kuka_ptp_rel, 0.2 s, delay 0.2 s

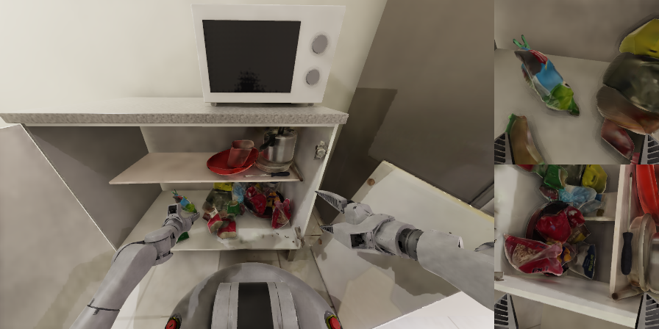R joints -123 -43 46 -164 -35 -17 36, 391 -256 412, 82 20 -53, 52 12 85, 119. L joints 70 22 -4 -125 -41 47 32, 540 341 196, 79 17 -59, 21 -98 0, 119. Base. Camera 38 24 813, 86 -1 -51, -1 -100 0

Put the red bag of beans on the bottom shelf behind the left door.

R: GRIP(120.0)
L: PTP_REL {A1 -2.45, A2 0.57, A3 4.27, A4 2.41, A5 0.51, A6 -2.24, A7 -3.59}
L: GRIP(119.9)
